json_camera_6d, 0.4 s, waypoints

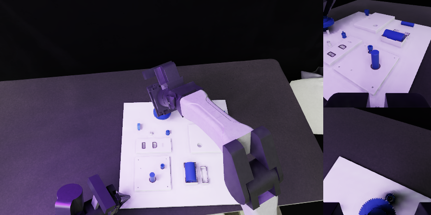R 3 6 899, -30 -3 95, 89 -38 26, 30. L -104 270 784, 75 -23 62, 58 68 -45, 0. Camera 814, 0 -57 -82
{"right": {"position": [0.003, 0.006, 0.899], "rotation": [-0.353, -0.925, -0.139, 0.887, -0.379, 0.263], "gripper": 0.030}, "left": {"position": [-0.104, 0.270, 0.784], "rotation": [0.314, -0.694, -0.647, 0.580, 0.680, -0.449], "gripper": 0.000}}

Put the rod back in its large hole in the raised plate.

{"right": {"position": [0.077, -0.016, 0.898], "rotation": [-0.241, -0.959, -0.150, 0.943, -0.268, 0.197], "gripper": 0.015}, "left": {"position": [-0.106, 0.279, 0.787], "rotation": [0.323, -0.719, -0.615, 0.587, 0.662, -0.466], "gripper": 0.000}}
